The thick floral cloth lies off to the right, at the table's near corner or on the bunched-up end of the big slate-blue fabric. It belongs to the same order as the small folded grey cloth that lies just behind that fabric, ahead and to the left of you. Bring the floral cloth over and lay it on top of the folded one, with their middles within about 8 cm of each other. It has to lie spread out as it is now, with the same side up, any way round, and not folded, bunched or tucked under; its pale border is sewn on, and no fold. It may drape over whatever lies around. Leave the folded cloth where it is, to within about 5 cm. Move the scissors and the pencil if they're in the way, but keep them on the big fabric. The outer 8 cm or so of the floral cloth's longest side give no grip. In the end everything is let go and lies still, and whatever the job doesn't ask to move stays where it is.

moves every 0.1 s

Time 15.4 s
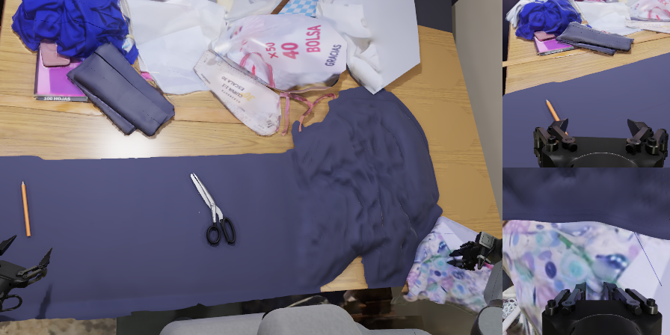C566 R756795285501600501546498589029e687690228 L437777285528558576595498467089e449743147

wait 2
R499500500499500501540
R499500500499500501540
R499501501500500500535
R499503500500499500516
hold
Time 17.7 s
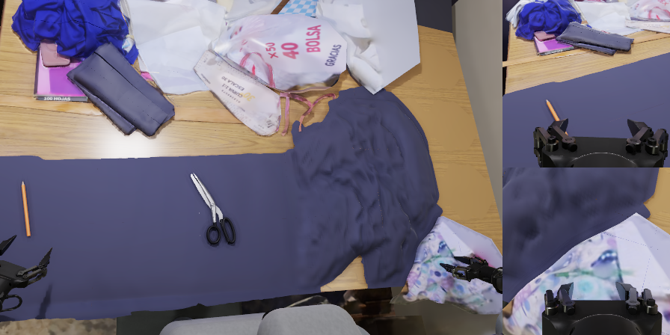C566 R750790284483590539593502536067e687690214 L437777285528558576595498467089e449743147

R503496499
R503496499
R503496499
R502497499
R502498499
R501499500
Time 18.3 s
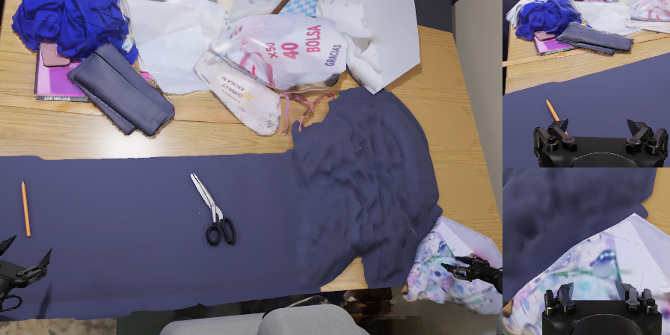C566 R751789284484590540593501536067e687690214 L437777285528558576595498467089e449743147

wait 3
R500502500
R500505500499499499500
R500505500
R499506501
R499507501
R499507501
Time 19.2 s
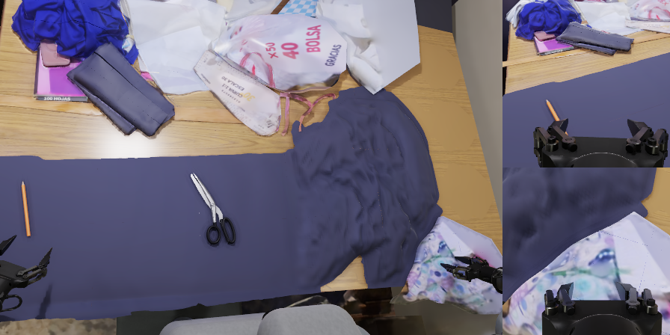C566 R751791284485591539593500536067e687691214 L437777285528558576595498467089e449743147

R499508500
R499509500
R499509500
R499508501
R499508501
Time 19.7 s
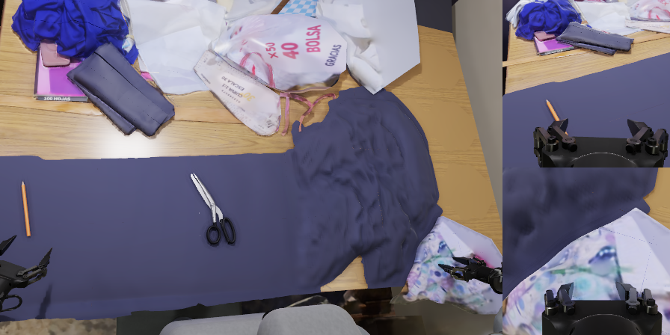C566 R751794284485591539593500536067e688692215 L437777285528558576595498467089e449743147

R499508501e500499505
R499509501e500499505
R499511498
R499511498
R498511498
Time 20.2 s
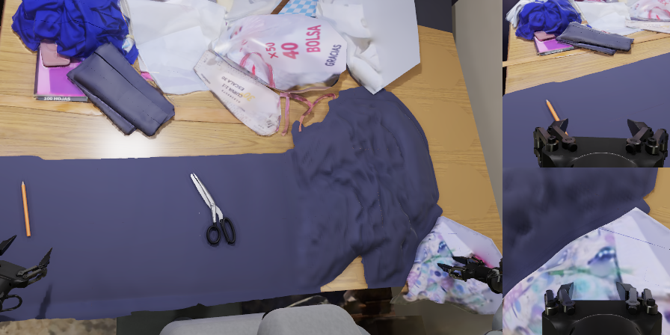C566 R751795285485590540593500536067e688692216 L437777285528558576595498467089e449743147

R498512498
R500500500500500500500
R500500500
hold
R499502500
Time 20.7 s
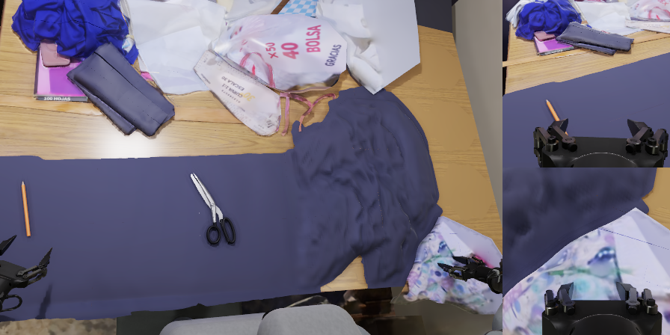C566 R752795285485590540593499536067e688692216 L437777285528558576595498467089e449743147

R499502499500500500460
R499503499500500500460
R499504499499500500460
R498505499499499501463
R497505498499499501474
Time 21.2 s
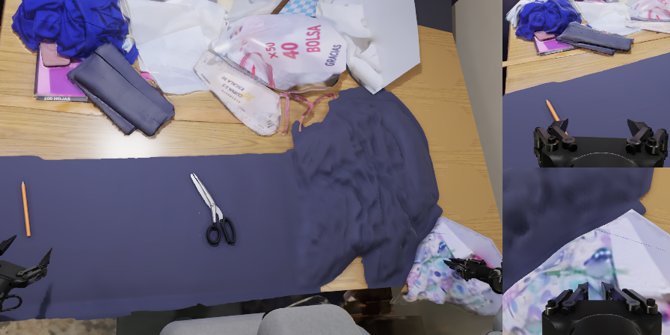C566 R753794285486590541593499536022e688692216 L437777285528558576595498467089e449743147

R496505499499499501479
R497504499499500501480
R497503499499500501480
R497503500
R498502500
R498502500
R498502500
R498502500
R498502500
R498502500
R498502500
R497502500498493499490
R497502499496486497490
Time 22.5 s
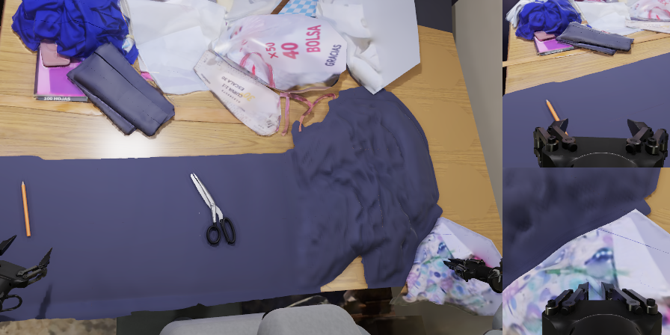C566 R752795285485591539592499539021e688692217 L437777285528558576595498467089e449743147

R498503500495484497490
R499503500495484497482
R499503501495484497483
R499503501495484497485
R500503501495484497486
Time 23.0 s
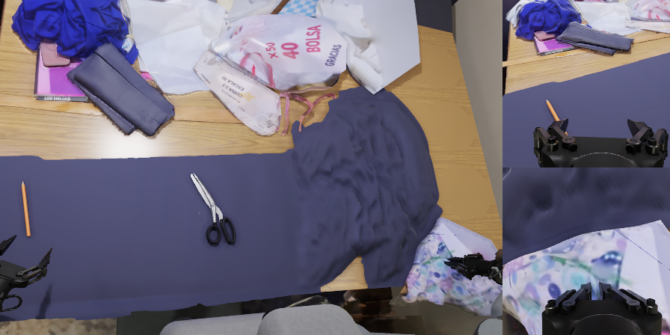C566 R752795284481595525574497567014e689695223 L437777285528558576595498467089e449743147

R500503500495484497487
R500503500495484497488e500500516
R500502500495484497489e499498517
R500502499495484496490
R500503500495484496490
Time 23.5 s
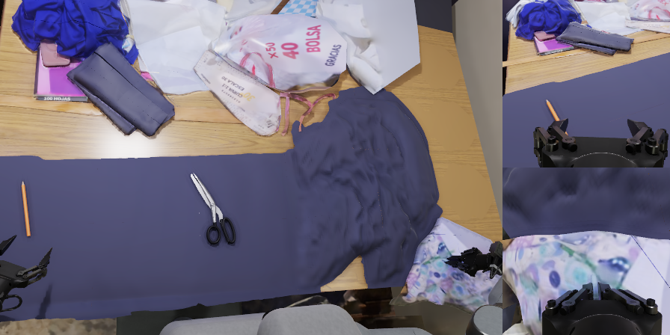C566 R753796283483598511552499586011e689695229 L437777285528558576595498467089e449743147

R500502500497491498491
R499502500499497500491
R499502500
R499502500
R499502500
R499502500
R499502500
R499502500
R498496500
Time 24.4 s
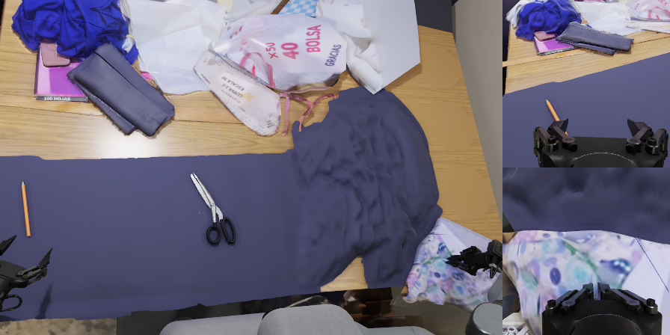C566 R753796283483598509547500588010e689695230 L437777285528558576595498467089e449743147

R498489500
R498484500
R499480501
R498476502501501499492
R496474501e491478501
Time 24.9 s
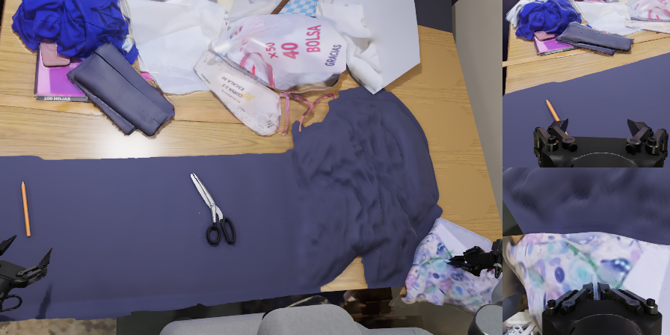C566 R751790282482598507547502588010e688692229 L437777285528558576595498467089e449743147

R492472501501502499492e488474500
R492471498
R491469498500502499492
R490469499
R496479500
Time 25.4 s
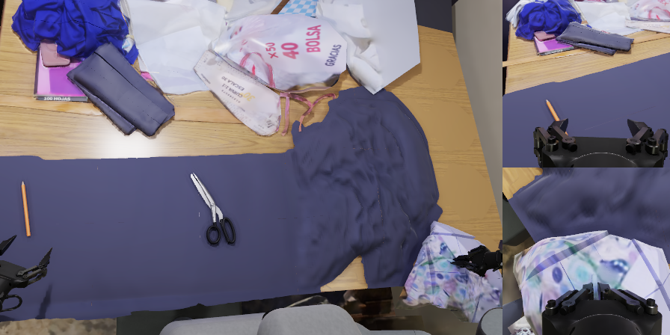C566 R745779281482598508549502587010e683681227 L437777285528558576595498467089e449743147

R501488501e494490502
R502494501e496494503
R503494500
R503494501
R503495502
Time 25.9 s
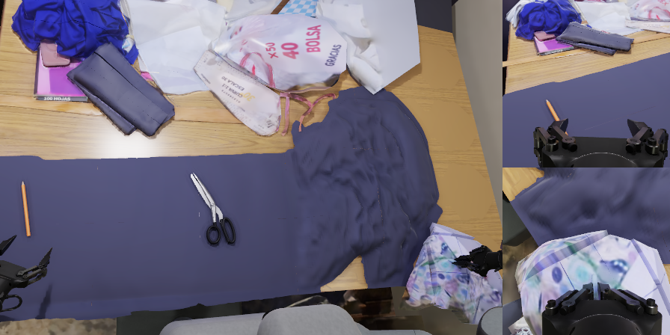C566 R745777281482598508550502587010e682679228 L437777285528558576595498467089e449743147

R502496502
R502497502
R501498501
hold
hold
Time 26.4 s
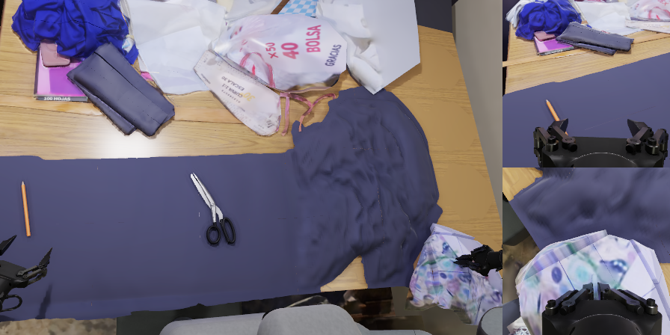C566 R745776281483598508550501587010e682679228 L437777285528558576595498467089e449743147

hold
hold
hold
R492490499500502500492 L500502507500501502500
R484480498500503500492 L500503513500503505500
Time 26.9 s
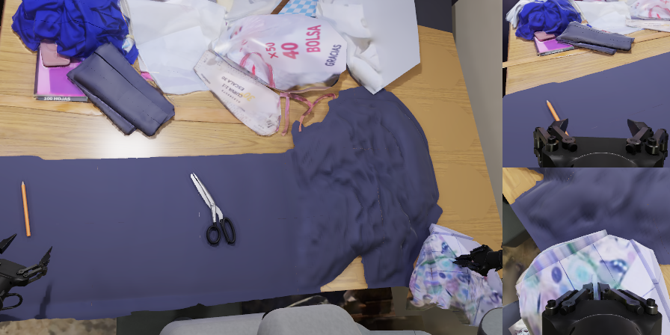C566 R743775281483598509551501586010e680677227 L437777287527559576594500466089e447742148

R480471498501504499492 L502504519501505507500e481480512
R478470498501505499492 L502505523501505508500e479475514
R474468497501506500492e472466495 L504507525500505510500
R471467497501506500492e468465497 L506505528502506511500
R470466494501508501492 L511504532503508511500
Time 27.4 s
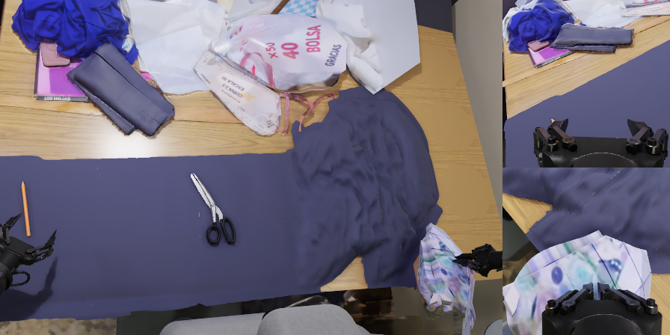C566 R731762281483598512558500581010e670663223 L438779298524561575590515459089e438736156

R467465497503509503492 L513504534503509511500e474484531
R465466500505510505492 L516501537504510513500e474483535
R465466502507512506492e473481482 L517502538504510514500
R466467506509512508492e476485480 L523499540506511513500
R467468507510511509492 L527499541506511513500
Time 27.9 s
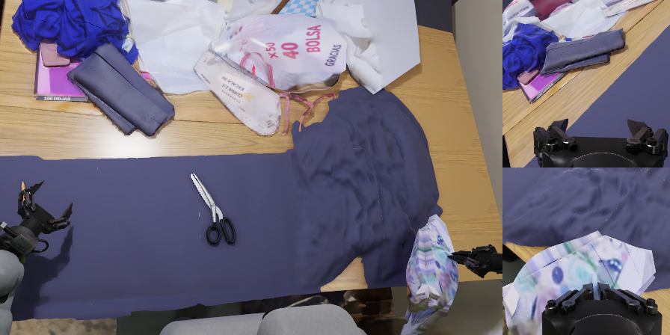C566 R713745282476594525573500568010e657654214 L445779318523561576576538447089e424730174

R467471516512509510492 L532498541507512514500
R467473523513508510492 L538496541508514513500
R467477531513506510492 L545495538509515512500
R468480537513503509492 L548494537510515513500
R468486542512500508492 L555494533511516512500
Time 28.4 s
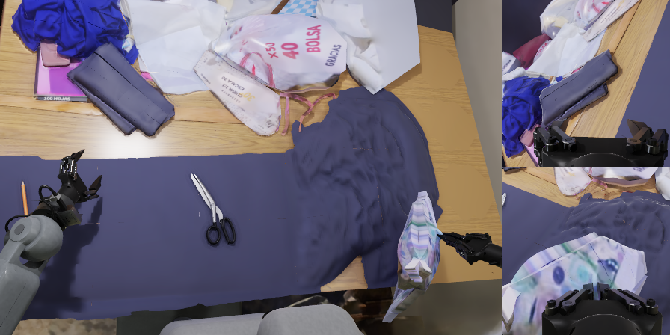C566 R695732298464579550581500558009e654653204 L467776342528554580545566440089e415727201

R469491544510497507492 L560493530511516511500
R468499547507494506492 L564494524511517510500
R469505550505492505492e526514515 L568493520511518509500
R467511547503490504492e528516519 L571494513511518508500
R465513544503489504492 L574494509512519507500
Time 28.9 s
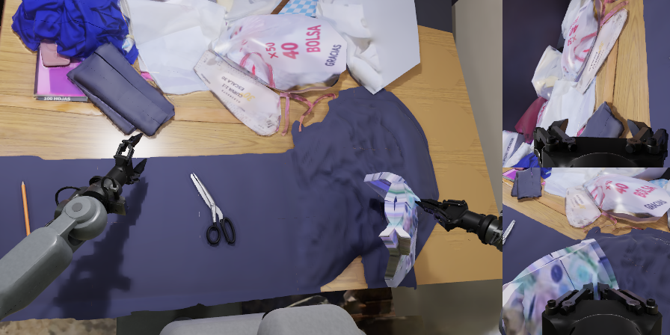C566 R679732320452571552574500567010e661658209 L500771355544543579514583447089e415725226

R462518536502489503492 L575496500511520506500
R458522530501489502492 L575497495511520506500
R453527521500488501492 L573498489511519504500
R451529516499488501492 L572500483510519503500
R451529512499488501492 L568502477508519503500
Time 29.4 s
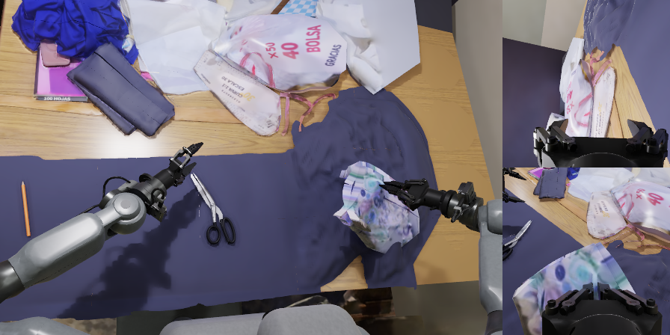C566 R661742331443569545562500579010e666660219 L535768352564534569491592463089e419725247

R451528511499489500492e511509515 L565502474508519503500
R450525507499490500492e509508512 L559503471507518502500
R448521504499491501492 L555505468506517501500
R451519501499492501492 L548505468505516500500
R452518499499493500492 L544506467505515500500
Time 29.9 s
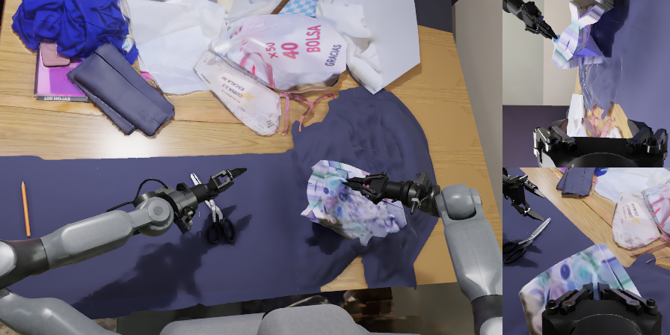C566 R635755334438570534548500588010e668662226 L568769337584528547478596481089e428727263

R456514497499495500492 L537506469504513501500
R459512496499495500492 L533506468503513501500
R465508497499496500492 L527504472503511500500
R468506497 L522505475502510500500
R481503498e502502501 L512504486501505500500e507495508
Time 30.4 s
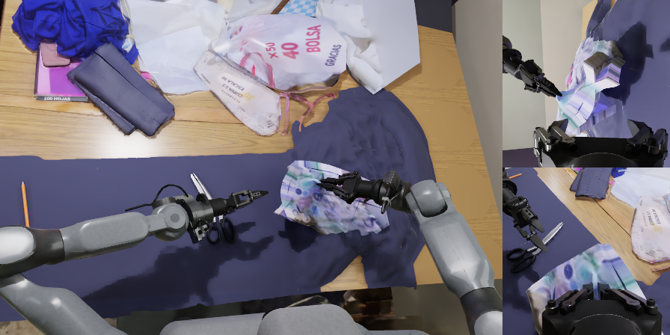C566 R619759332436571530543500590010e667661229 L583771324591527532475596491089e434728271

R492501497e504503499 L504502497e504494504
R498499499
hold
hold
hold
hold
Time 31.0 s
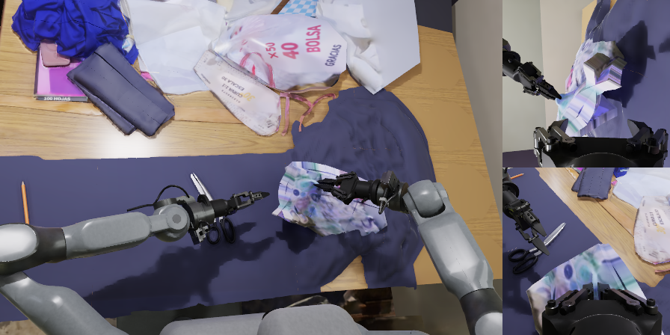C566 R618759332436571529542500591010e668662228 L583771324591527531475596492089e434726272

hold
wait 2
Re511511497
Re521521493
R498498502e525528491
R498498502e525530492
